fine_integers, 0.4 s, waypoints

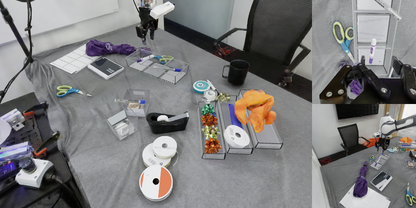R 756 96 162, -3 7 -100, -96 -29 0, 60. Camera 259 -741 612, 38 63 -67, 82 -57 -7
75612,9568,16226,-24944,18413,949,6015

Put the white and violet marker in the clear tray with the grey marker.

done
